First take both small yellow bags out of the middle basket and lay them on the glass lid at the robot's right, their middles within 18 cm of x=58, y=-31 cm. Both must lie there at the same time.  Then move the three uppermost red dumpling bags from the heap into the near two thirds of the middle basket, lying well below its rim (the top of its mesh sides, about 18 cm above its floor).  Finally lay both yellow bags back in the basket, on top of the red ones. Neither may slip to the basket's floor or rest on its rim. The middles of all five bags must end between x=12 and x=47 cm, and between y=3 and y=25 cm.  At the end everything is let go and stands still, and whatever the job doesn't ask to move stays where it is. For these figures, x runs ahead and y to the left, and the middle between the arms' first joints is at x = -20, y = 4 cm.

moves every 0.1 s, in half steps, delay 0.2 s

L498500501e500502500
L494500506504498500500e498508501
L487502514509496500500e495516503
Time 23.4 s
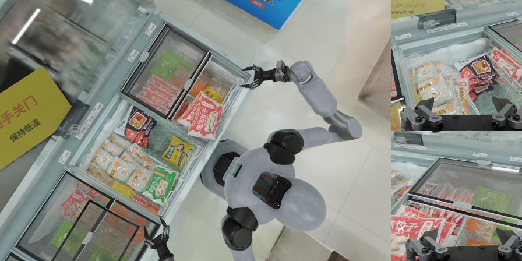C584 R567760353420559513518503598090e684731276 L450758165454557568582499557090e572728092

L482504521513494499500e491526505
L477504529518494499500e488534507
L471504534522492499500e484542509
L466504542527490499500e481548511
L463506550528490496500e475552513
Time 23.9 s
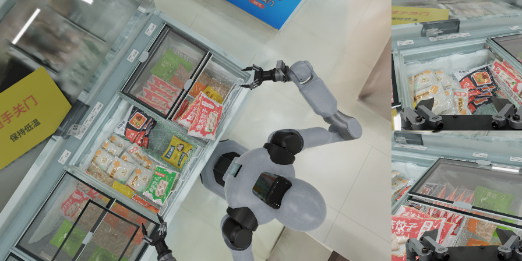C584 R567760353420559513518503598090e684731276 L446758170450550571579492561090e570734093

L462508555531490494500e468558517
L459508563532490492500e463562520
L457512571533490489500e456564524
L458514582532492487500e451564527
L462516594533492484500e445564533
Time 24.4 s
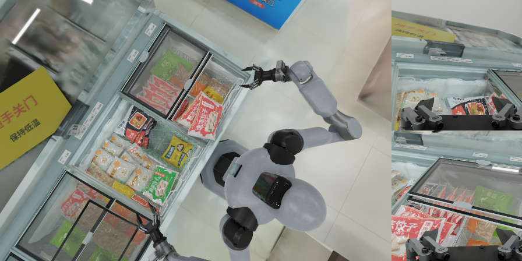C584 R567760353420559513518503598090e684731276 L437760182445534576573475564090e564746096

L466518605531494481500e440562535
L472520616527498478500e433558539
L480522625524500478500e426554543
L490524636522504474500e422548545
L502526645517508472500e417542548
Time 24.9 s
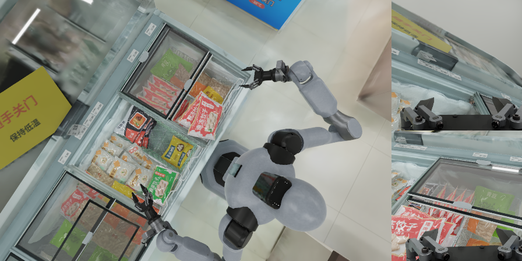C584 R567760353420559513518503598090e684731276 L427764209443521580560445557090e547763106

L514528650510510472500e412536551
L531530652505512472500e411528554
L544532651499516473500e409518555
L557536645493518474500e406510554
L567538634486520478500e406500554
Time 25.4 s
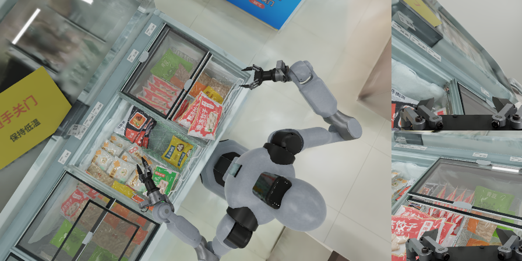C584 R567760353420559513518503598090e684731276 L430772245455526585546425548090e526772118

L577544620480522481500e409492555
L582550603474522482500e409484555
L584556582469520485500e412474551
L580558559467520491500e417466548
L575564536462520493500e422462545
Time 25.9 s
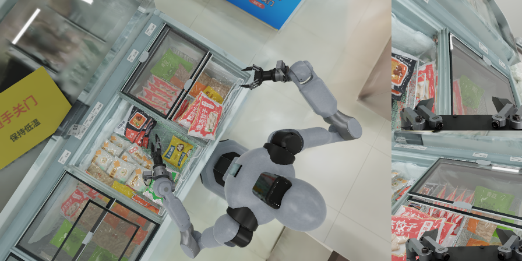C584 R567760353420559513518503598090e684731276 L448784275477548584539425553090e503771132

L564568513459518495500e424456544
L553562496459518500500e431452540
L539562476456516503500e438448536
L526558460457512505500e442446532
L513552449458510507500e449446528
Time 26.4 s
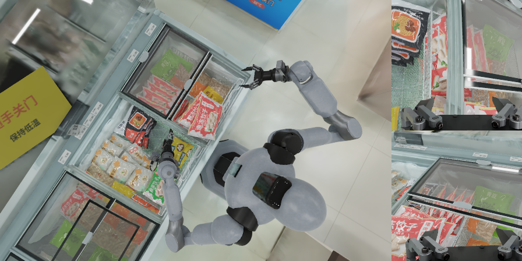C584 R567760353420559513518503598090e684731276 L465799280492573567545442568090e486762142

L503546439459508509500e456448524
L494538435462508510500e461448521
L487530434465506510500e467450518
L480522435467504511500e472456515
L481516440471502509500e477460513
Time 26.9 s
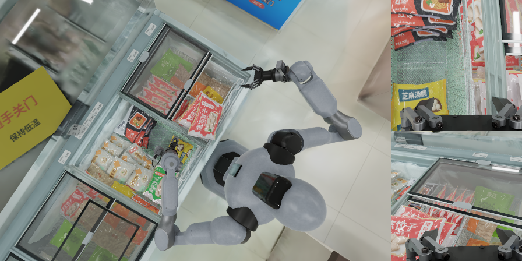C584 R567760353420559513518503598090e684731276 L468813265491594534554476580090e473748150

L480510447476502506500e482466510
L481506458481500506500e485472506
L484504467487500505500e491480505
L492502482492500502500e494488501
L495502491e498496501
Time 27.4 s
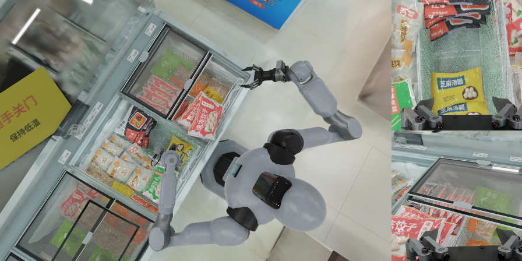C584 R567760353420559513518503598090e684731276 L464816251485598513557498582090e468740152

hold
hold
hold
hold
R490502494505496502490 L501512502500500500470
R482506487513492502490 L501524502500500500470
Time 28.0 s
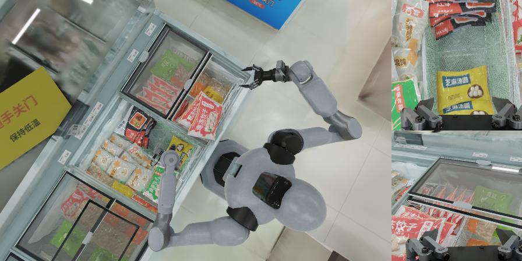C584 R567760353420559513518503598090e684730276 L463816250485598511556500583090e467738153

R476508481515490503492e508472493 L504534500500498500478e491482505
R475506479514490504500e509464495 L504534500500498500494e487472509
R483510482509492500500 L496522497
R481508483510492501500 L496522500
R477508483513492502500 L499526503e491482512
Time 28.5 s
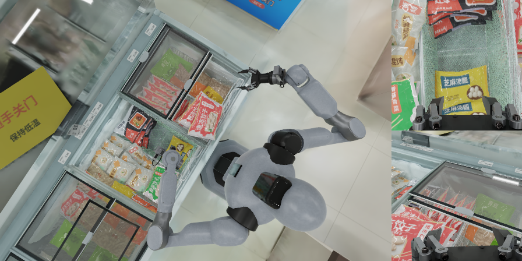C584 R563761351418556514512493599080e685727275 L464822250484598511556500583060e466736154

R476508481514492501500e502492499 L503534501499498498500e490478515
R476506481515490503500e502492499 L497530499
R481508483510492501500 L498522501
R480508484510492501500 L501524502
R477506483513490502500 L503530501502498499500e495492512
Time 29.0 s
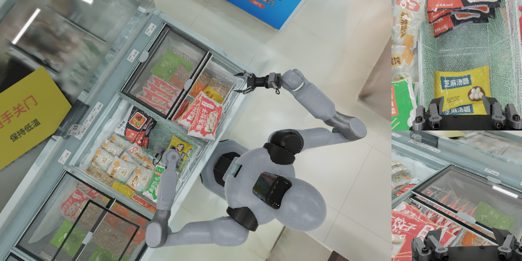C584 R557763346416552514505481598080e685726274 L463829251484598510555500583060e465734157

R475506479514490504500 L504534500e494490515
R473506480515492503500 L497530499498498501500
R480506484510492501500 L498522501
R480504484511492503500 L501524502
R478506485514492504500 L503530501
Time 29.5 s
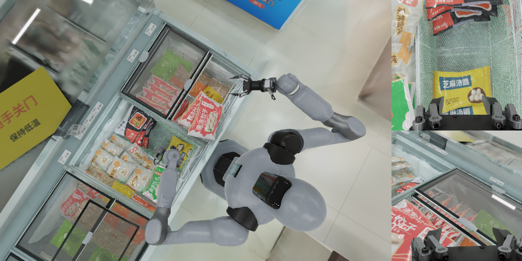C584 R552765343414549514498469595080e685727275 L463835251484598510554500584060e464734159

R475506479513490502500 L503534501499498498500
R475506479513490502500 L503534501
R478504485511492503500 L503526501
R480506484511492503500 L504526500500498500500
R477506483513490502500 L503530501
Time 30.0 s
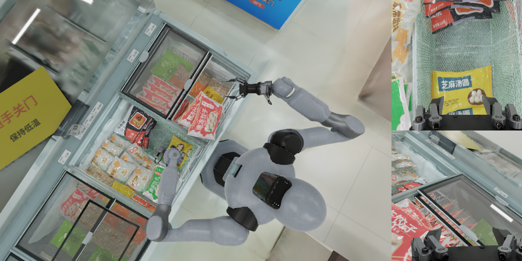C584 R546766339412546513492458591080e685728276 L463842252484598510554500584060e465736161

R473506480515490503500 L503534501501498497500
R473504480515490503500 L502534499
R479504482510492501500 L499526498
R480504484511492503500 L504526500
R476504481514490504500 L503528501500498500500
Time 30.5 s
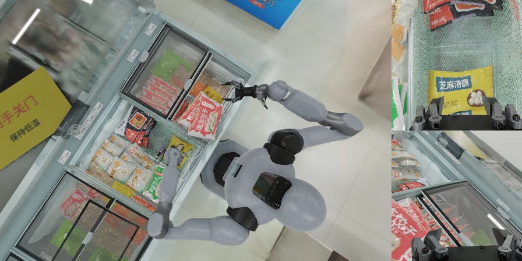C584 R541768335410543512486447584080e684728279 L463849252484598510552500585060e466740163

R475506479513490502500 L503534501
R475506479514490504500 L503534501
R480504484511492503500 L502526499500498500500
R480506484510492501500 L502526499
R477504483513490502500 L503530501499498498500
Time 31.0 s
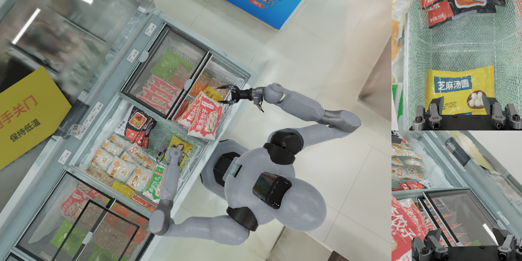C584 R536770331408539510482438576080e683729282 L463855253484598510552500586060e467743165

R475504479514490504500 L503534501
R473506480515490503500 L503534501
R479506482511492503500 L502526499
R480504484511492503500 L502526499500498500500
R477506483513492502500 L501528502
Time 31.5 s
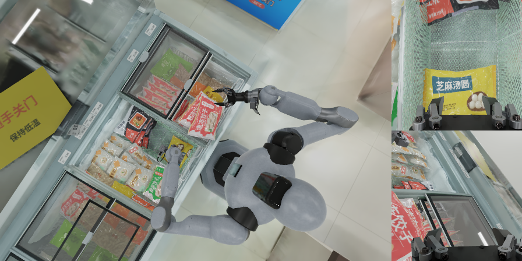C584 R530771327407536507477428566080e681730287 L463862253484598509551500586060e468746167

R476506481513490502500 L504534500
R476506481513490502500 L504534500500498500500
R482504487511492503500 L502526499
R481504486511492503500 L502526499
R478508485513492502500 L500530500499498498500
